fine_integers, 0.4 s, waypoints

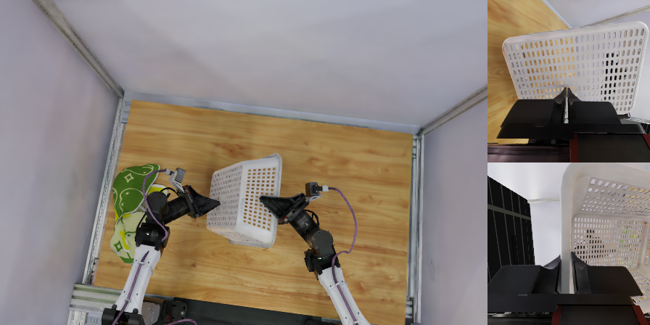R 390 -1 359, 65 75 15, 0 19 -98, 15. L 375 145 228, 57 -77 -29, -9 -41 91, 0. Camera 263 39 1414, 20 3 -98, 13 -99 0
38973,-148,35911,-13178,5835,-4852,1477,37467,14522,22761,18957,3007,6648,0

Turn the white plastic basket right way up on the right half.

38741,52,39162,-16897,5366,-6131,0,37316,9594,22661,18952,3107,6114,0
